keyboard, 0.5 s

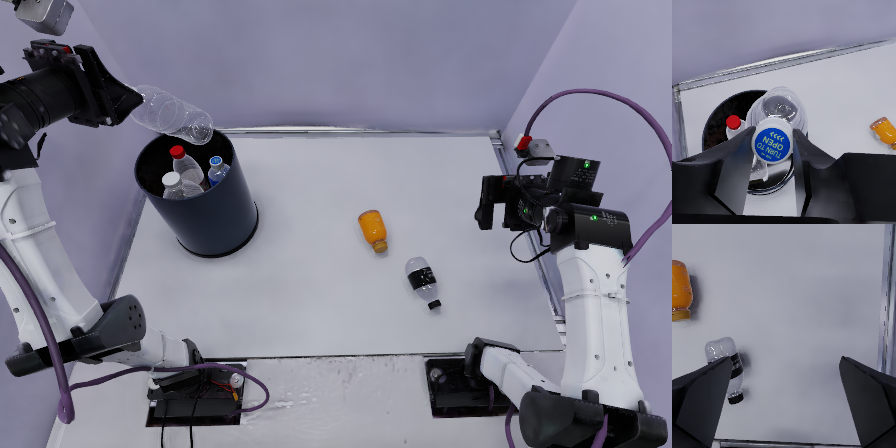R 339 589 389, -5 68 73, 100 0 7, 87. L -322 355 450, 32 28 90, 95 -7 -31, 28. Camera 856, 1 85 52, 100 -1 0

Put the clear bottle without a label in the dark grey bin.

R> a1 L> a6 f5 s6 k2 x28
